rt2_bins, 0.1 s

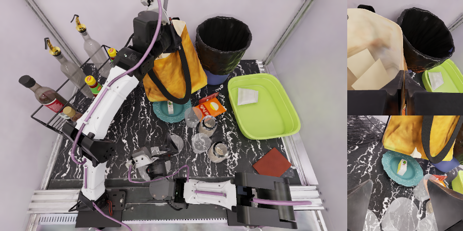R 211 59 195, 98 21 2, 18 -88 44, 85. L 535 -28 372, 86 -45 -23, -35 -85 39, 3. Camera 28 -13 780, 43 1 -90, -1 -100 -2

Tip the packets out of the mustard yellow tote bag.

0 128 128 128 128 128 128 0 129 127 127 128 128 128 255
